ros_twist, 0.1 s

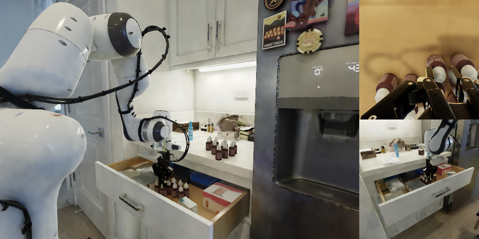R 582 13 -130, 0 0 -100, 39 92 0, 26. Camera -183 -369 278, 93 36 -12, 36 -93 0

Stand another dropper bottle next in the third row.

twist: {linear: {x: 0.000, y: -0.001, z: 0.038}, angular: {x: 0.00, y: 0.00, z: 0.00}}
gripper: {position: 0.034}
